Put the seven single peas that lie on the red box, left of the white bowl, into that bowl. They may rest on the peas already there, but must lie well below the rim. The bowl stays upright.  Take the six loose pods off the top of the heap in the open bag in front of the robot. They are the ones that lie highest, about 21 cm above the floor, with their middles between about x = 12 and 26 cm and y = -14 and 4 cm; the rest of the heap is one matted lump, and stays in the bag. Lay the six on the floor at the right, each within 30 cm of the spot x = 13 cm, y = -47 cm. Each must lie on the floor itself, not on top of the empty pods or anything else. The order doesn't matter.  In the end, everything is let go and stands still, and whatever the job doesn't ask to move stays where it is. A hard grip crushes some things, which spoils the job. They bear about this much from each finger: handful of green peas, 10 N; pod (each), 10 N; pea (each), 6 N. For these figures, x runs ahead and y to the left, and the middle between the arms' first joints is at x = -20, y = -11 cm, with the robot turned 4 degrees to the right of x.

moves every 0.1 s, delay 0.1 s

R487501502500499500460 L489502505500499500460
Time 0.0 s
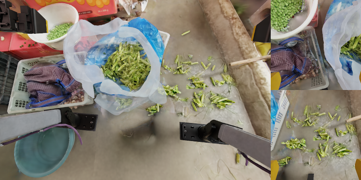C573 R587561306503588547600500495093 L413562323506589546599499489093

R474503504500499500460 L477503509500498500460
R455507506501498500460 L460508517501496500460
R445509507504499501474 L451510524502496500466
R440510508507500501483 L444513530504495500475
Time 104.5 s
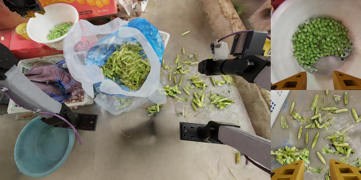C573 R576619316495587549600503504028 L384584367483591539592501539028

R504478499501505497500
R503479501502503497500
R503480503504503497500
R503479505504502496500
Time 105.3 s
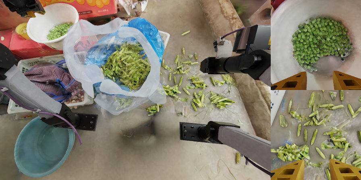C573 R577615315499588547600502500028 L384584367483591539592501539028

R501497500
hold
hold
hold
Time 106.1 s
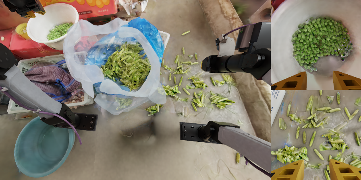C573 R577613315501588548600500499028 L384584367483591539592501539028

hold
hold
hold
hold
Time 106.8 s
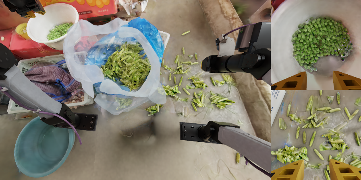C573 R577613315501588548600500499028 L384584367483591539592501539028

done
